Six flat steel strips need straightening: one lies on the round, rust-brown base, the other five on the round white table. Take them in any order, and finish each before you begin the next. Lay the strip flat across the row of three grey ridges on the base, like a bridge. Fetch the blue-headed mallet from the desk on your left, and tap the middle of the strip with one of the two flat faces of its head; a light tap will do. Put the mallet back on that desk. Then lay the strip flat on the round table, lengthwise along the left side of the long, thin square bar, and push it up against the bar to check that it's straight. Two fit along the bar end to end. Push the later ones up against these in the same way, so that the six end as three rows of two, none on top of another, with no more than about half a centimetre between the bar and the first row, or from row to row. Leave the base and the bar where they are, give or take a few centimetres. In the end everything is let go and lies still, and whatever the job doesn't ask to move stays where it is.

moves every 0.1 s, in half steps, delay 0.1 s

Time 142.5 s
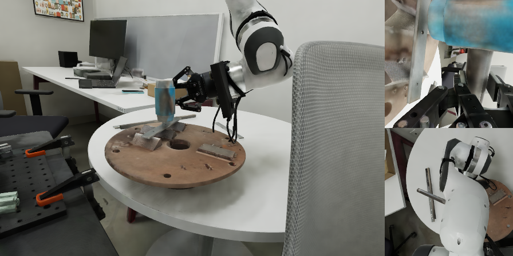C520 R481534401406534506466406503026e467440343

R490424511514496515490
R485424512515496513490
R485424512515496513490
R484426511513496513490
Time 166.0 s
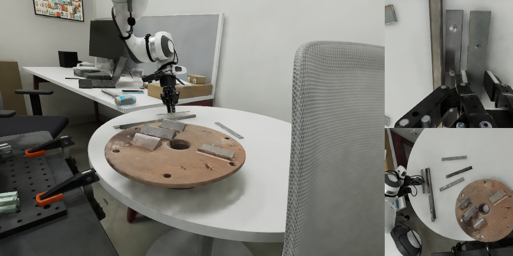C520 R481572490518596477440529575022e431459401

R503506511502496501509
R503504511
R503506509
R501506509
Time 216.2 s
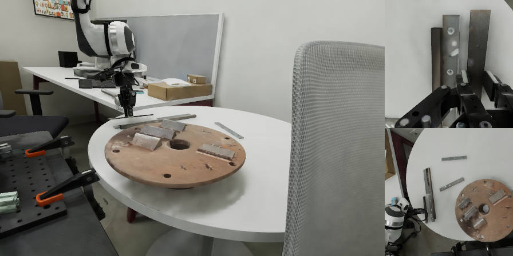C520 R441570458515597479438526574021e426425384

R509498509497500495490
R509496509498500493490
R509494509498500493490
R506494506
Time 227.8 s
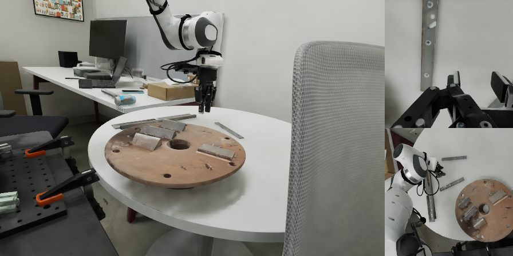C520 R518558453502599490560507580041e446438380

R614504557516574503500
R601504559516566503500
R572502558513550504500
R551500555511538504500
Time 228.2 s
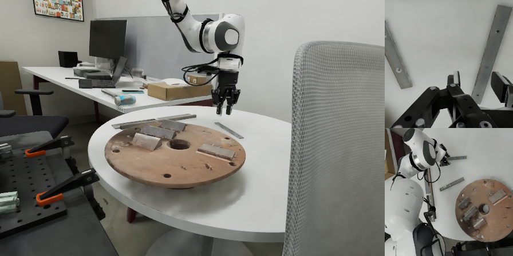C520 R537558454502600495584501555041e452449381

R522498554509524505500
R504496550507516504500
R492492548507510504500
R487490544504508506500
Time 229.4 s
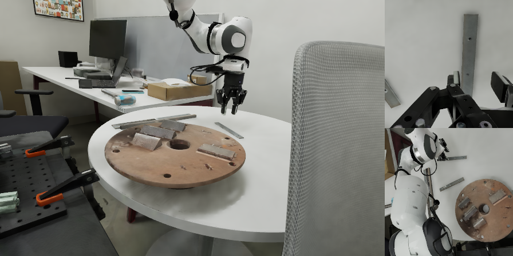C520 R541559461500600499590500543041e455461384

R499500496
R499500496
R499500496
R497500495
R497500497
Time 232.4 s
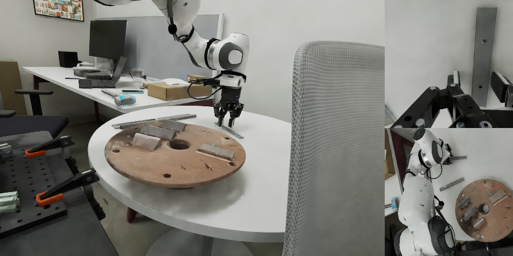C520 R539573459498600499591502542041e456466384

R515514513501496496500
R515512511
R513512511
R515508511
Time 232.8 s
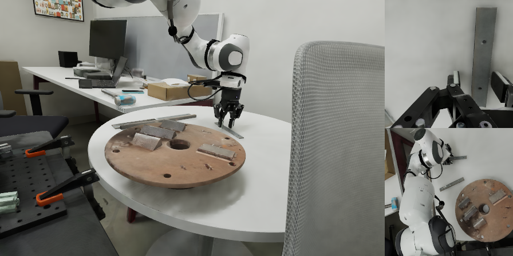C520 R539574459498600499591502542041e456468384

R515502511501496496460
R511496510501498496460
R507496504501498498462
R502498501500498500472
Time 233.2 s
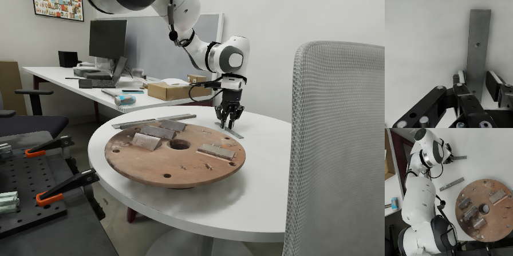C520 R541575460500600500590500543025e456471384

R499500497498500499478
R499500497498500499478
R499500497498500499478
hold
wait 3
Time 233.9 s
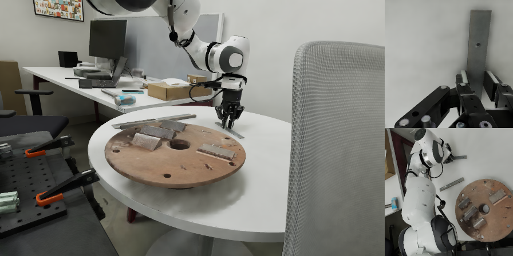C520 R541575461500600500590500544022e456471385

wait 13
R499476497
R499454497
R493416489500494500490
R486378485502486501490
R468368462502466501490
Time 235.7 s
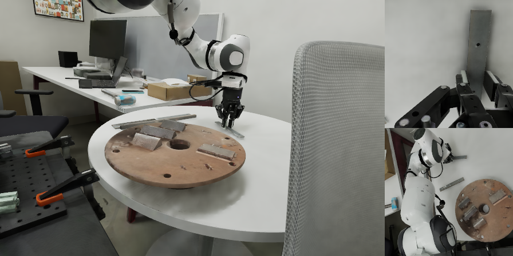C520 R541572460500600499590501545022e456468384

R449374439502448501490
R431394416502432501490
R418414403504424501490
R408426398506418502490
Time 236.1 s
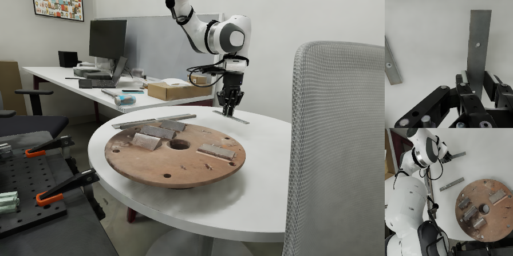C520 R539559454500600497580502560022e454453382

R402430396506416502490
R401428398506414500490
R403426400507414498490
R406424401508414496490
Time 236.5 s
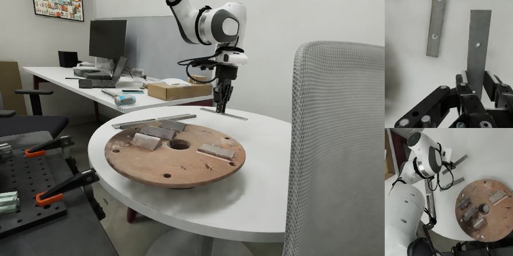C520 R527552438498600496546504588022e449431371

R410424403508414496490
R412424403508414496490
R416424405508416494490
R418426405508416494490
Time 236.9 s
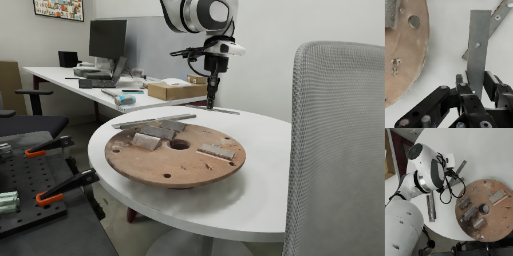C520 R516545424496600496507504600022e441417360

R420426406509414492490
R422428406509414492490
R423428409509416492490
R423428409511416493490
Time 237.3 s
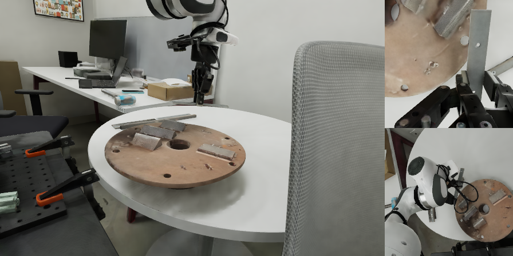C520 R505538410496600496466503594022e430407350

R425428410511416493490
R427428410509416492490
R427428410509418491490
R430438413509422491490
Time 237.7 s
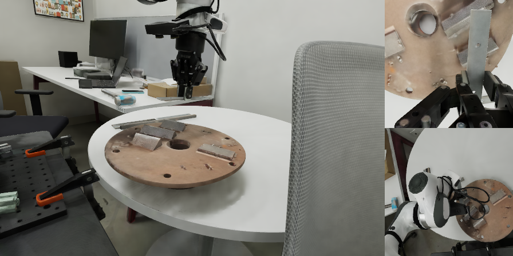C520 R494532396496600497431499573022e416400342

R434448415507424492490
R448486428507438492490
R459520444507450492490
R476550471507468492490
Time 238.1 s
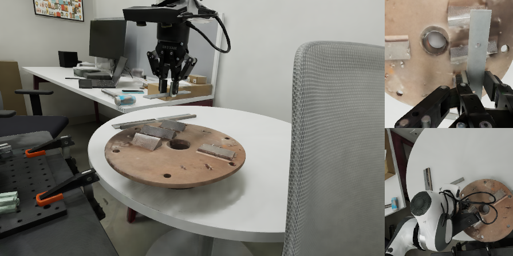C520 R485529383496600497411498545022e403397336

R492568491507478492490
R504562506507486492490
R513552511507490492490
R519536513507492492490
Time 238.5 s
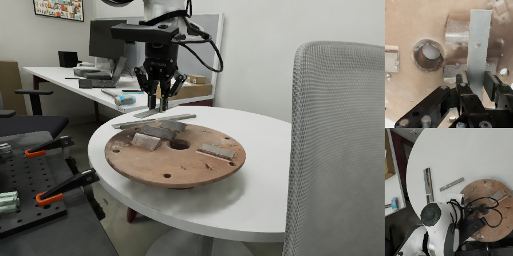C520 R480539379496600497407497537022e404397337

R523524514505494491490
R523510512505494491490
R523502512505494491490
R524496510506494489490
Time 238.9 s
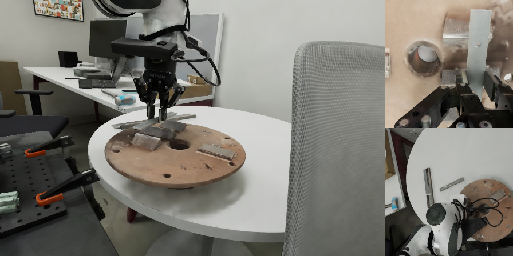C520 R480544379495600498407497537022e409398338

R526492511504494489490
R524488510504494489490
R524488510503494491490
R524488510505496491490
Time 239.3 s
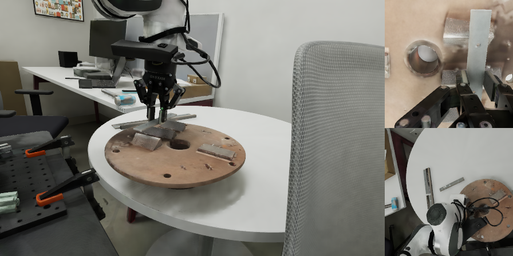C520 R480545380496600498407497536022e410398339

R524488510505496491490
R518488508503496492490
R513490504502496494490
R508492503
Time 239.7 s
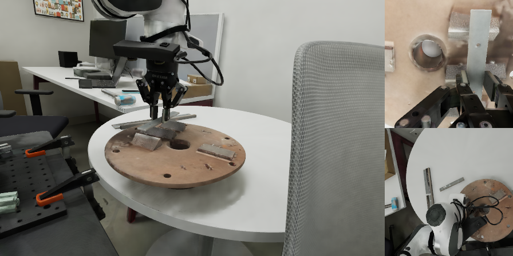C520 R482545381499600499406499535022e410398339

R504494501
R503494499
R501496498
R501496498
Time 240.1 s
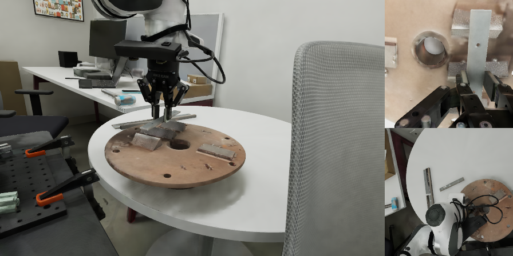C520 R483544381500600500406500534022e410398339

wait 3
R497500497
R497500497
R497500497
R496500499
R496500499
R497512501
R499524504
R500530506
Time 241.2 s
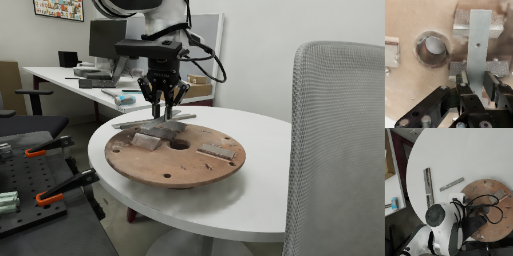C520 R483544381500600500406500534022e410398339

R501536509
R505534510
R506530513
R506524513503504499526
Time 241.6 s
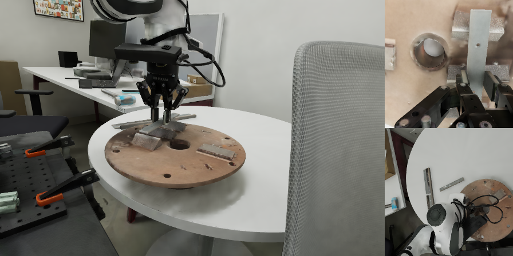C520 R482546380499600499405500533022e412399339

R509518511503506499526
R509516511503506499526
R509514511503506499518
R507514511503504499509
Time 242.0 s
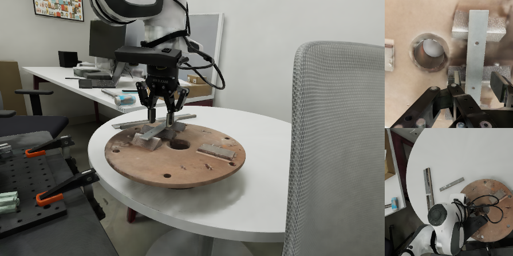C520 R483547381500600499406500533044e413399340

R505514510
R503512509
R502508507
R503502503
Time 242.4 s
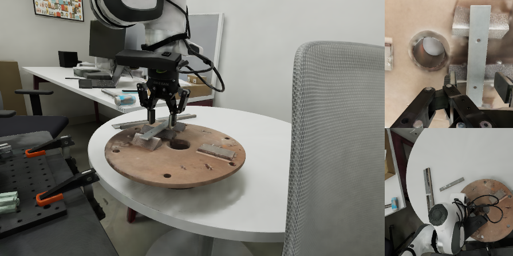C520 R483549382500600500406500534048e415400341

hold
hold
hold
R498474499
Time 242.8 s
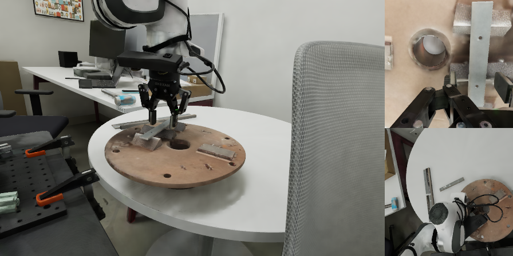C520 R484549382500600500406500534048e415400341

R496450499
R485418518500496500500
R473390535500492500500
R447408584503482497500
R425434623506472496500
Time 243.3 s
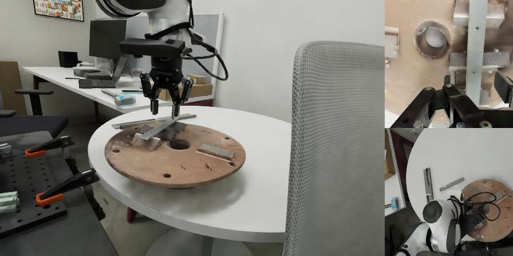C520 R484541386501600500406501533048e410398340

R405474654508464494500
R396500668508462496500
R400514673508462494500
R407522678508464494500
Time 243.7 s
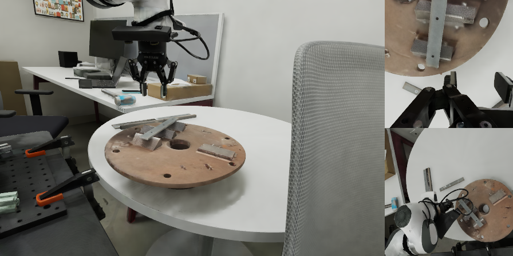C520 R472535408505600504401504516048e404398341

R415528680508464494500
R418532683508462494500
R421532687508462494500
R420534689508462496500
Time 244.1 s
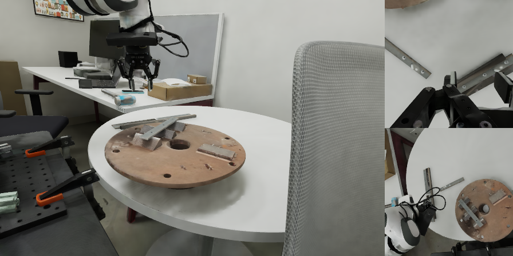C520 R458537434508599510400509497048e409400349

R420534689506462496500
R420536690506462494500
R419536692506462494500
R419538692506462494500
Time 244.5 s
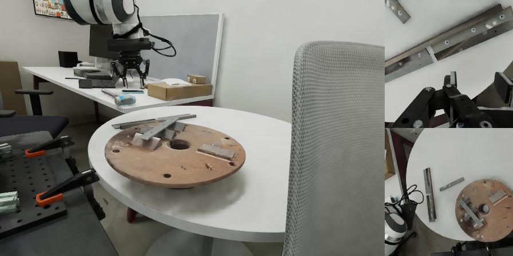C520 R444540462509598516403513478048e417406362

R422540691505462491500
R427542689503462491500
R427542689504462489500
R426542690502462488500
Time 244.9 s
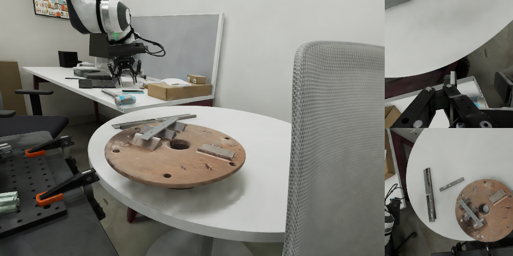C520 R431543489508597524410517460048e421417377

R427542693503460486500
R427542695503458486500
R434540680503458486500
R441540666503462486500
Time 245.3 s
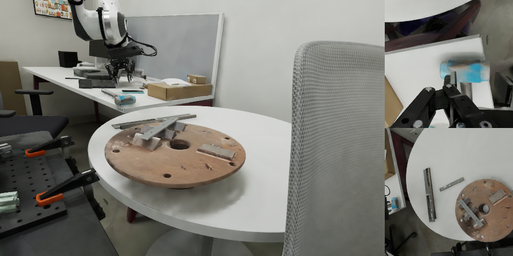C520 R418546515507596529418522446048e420431392

R456536631502468488500
R466532602500474487500
R480524565499482489500
R489518539497486491500
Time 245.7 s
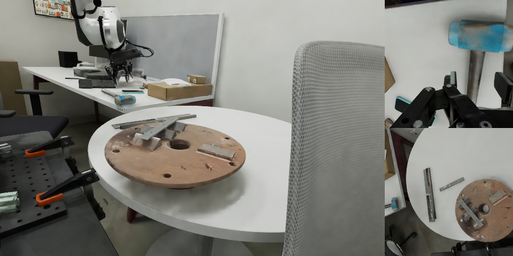C520 R411549533506595532426525438048e417446402

R493512521497488491500
R494508511496490492500
R492506506496490492500
R489506503496490492500
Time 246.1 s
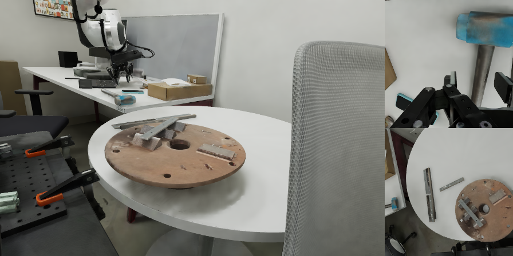C520 R412550536506594532427526437048e416451404

R487506500496492492500
R492506499497494495500
R500504500
R506502500
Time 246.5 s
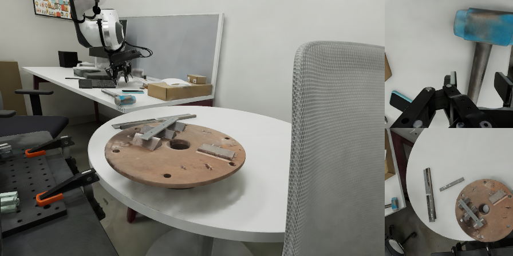C520 R409551537507595531430527433048e414451405

R509500499
R504500499
hold
hold
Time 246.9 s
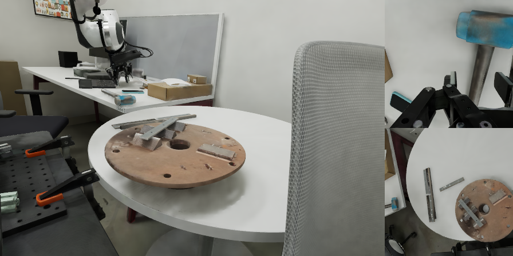C520 R411551537508595531431528433048e414452405

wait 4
R487520506500504500500
R479540514500508500500
R475564519500510500500
R475576523502512501500
R482574523502512501500
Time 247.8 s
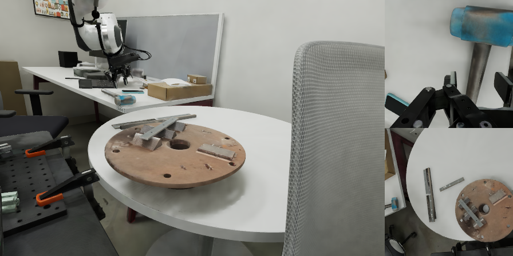C520 R408556537508595530430527433048e413455406

R491564522504512501500
R497550522504510499500
R501538522504508499500
R502522520504508499500
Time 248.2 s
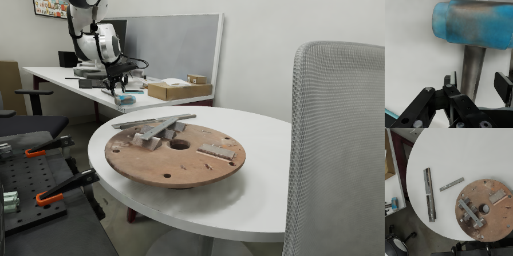C520 R405566538508595529429526435048e410463409

R503518516506506500500
R504516514504506499500
R504518512504506499500
R503514511504506499500
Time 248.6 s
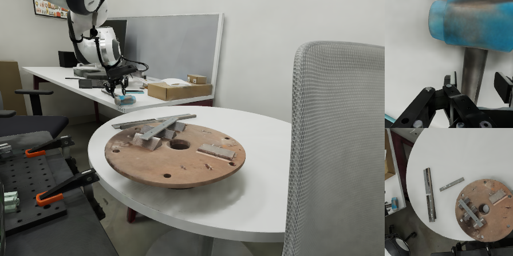C520 R405569539509595529428526435048e409467410

R501514511504506499500
R501514511504506499500
R501512509504506499500
R503512509504506499500
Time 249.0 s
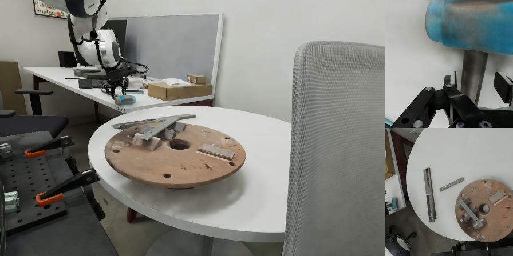C520 R405572539509595529428526436048e409469410

R503508509504506499500
R503506509506506500500
R503502509506504500500
R501502509506504500500
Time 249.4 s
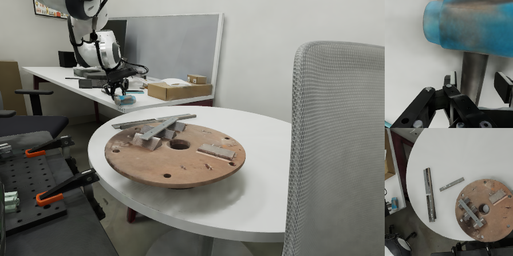C520 R405573539509595529428526436048e409470410

R501502509504504499460
R502502507504504499460
R502502507504504499460
R501500504503504499464
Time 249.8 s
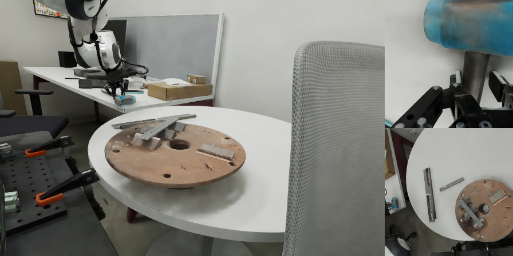C520 R405573540509595530427527437031e409470410

R497504501500502500474
R496504501500502500474
R496504501500502500474
R496504501
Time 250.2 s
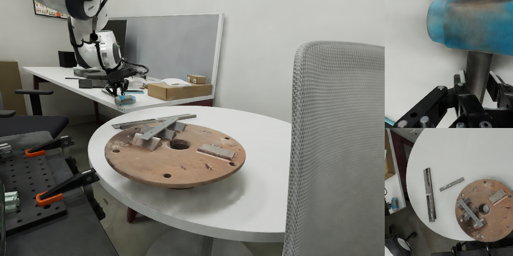C520 R406572540509595531427527437027e409470410

R496504499
R496504499
R496504499
R496502499
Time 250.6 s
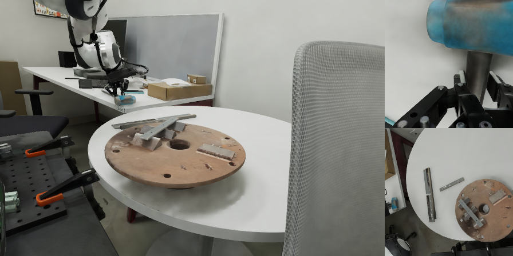C520 R406572541510595531427528438027e408469410

R496502499
R498502499
R498502499
R498502499
R498502499
R498502499
hold
R498502499
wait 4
R499480496
R503456492
R511406480
R519356468497500503490
R537318441492502510490
R556294415489506515490
R579308370480508523490
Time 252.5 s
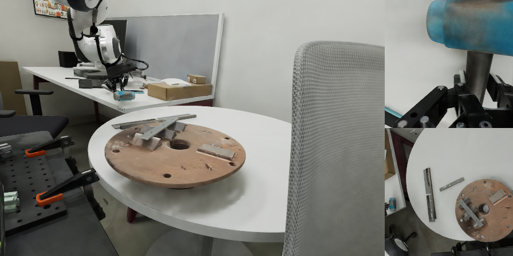C520 R406563539507595530424525440027e411462408

R589336334473506529490
R593370301469506536490
R593394284468508540490
R590408275467508542490
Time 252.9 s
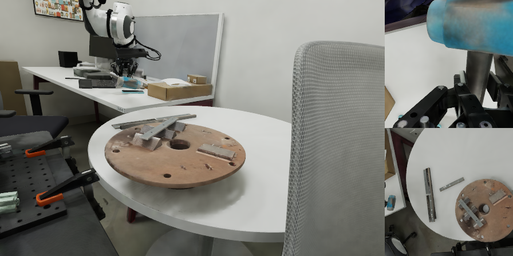C520 R419546523492598519416504446027e423443398

R585414275468508544490
R578416277472508546490
R575416282476510547490
R573420286478510547490
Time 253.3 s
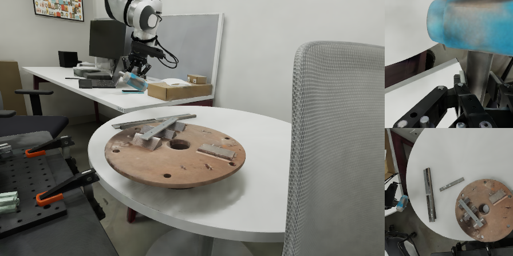C520 R434540495469595505414474457027e437431383

R571422287479510550490
R569426291481510551490
R566426294483512551490
R564430300486514554490
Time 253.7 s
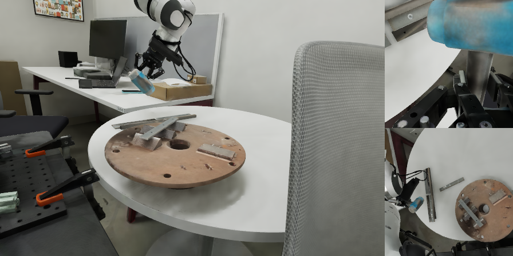C520 R448535467446584497420447470027e446426368

R563432304488514555490
R564436306490514556490
R564440313493516559490
R564444321496518562490
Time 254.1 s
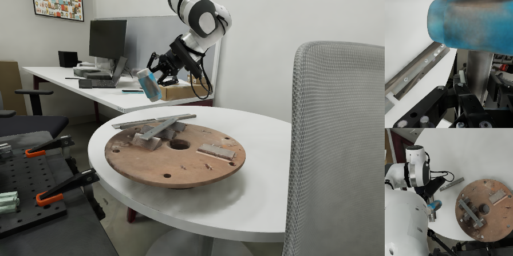C520 R462532438426567496434426485027e454427355

R568446329498518563490
R564446351501518559490
R560444370503516556490
R545442408506512544490
